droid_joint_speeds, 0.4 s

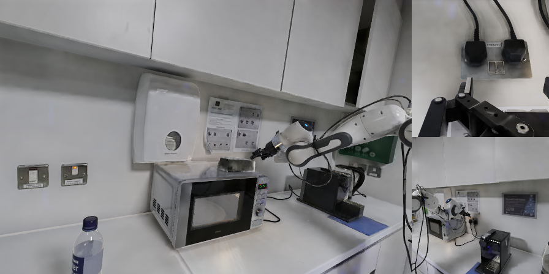R joints 15 6 -7 -115 -17 171 21, 737 116 280, 77 4 -64, -4 100 0, 88. Camera -103 966 483, 85 -51 -10, -50 -86 12

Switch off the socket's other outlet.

done
